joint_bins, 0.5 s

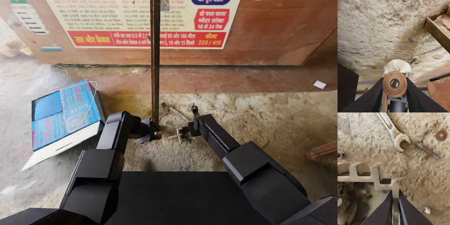R joints -18 3 30 -51 -17 -9 55, 524 -111 82, 17 4 -98, 22 -97 0, 8. L joints 15 -1 -2 65 113 75 -16, 482 81 140, 9 -60 -80, 100 8 6, 34. Torso joints 312. Base. Camera 218 25 802, 50 1 -86, 0 -100 -1

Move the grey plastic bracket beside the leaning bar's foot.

128 128 128 128 128 128 128 0 132 128 121 106 127 107 123 0 128 128 128 128
